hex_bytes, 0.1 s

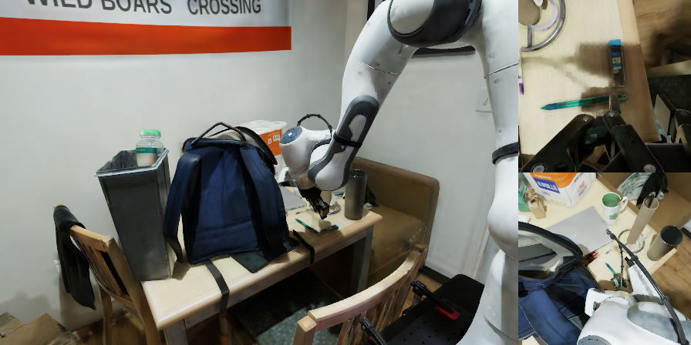R 192 474 851, 34 88 33, 39 19 -90, 40. Camera 588, -1 35 94, 100 4 0

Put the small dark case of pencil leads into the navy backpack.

7F57F888E7FA82277F894
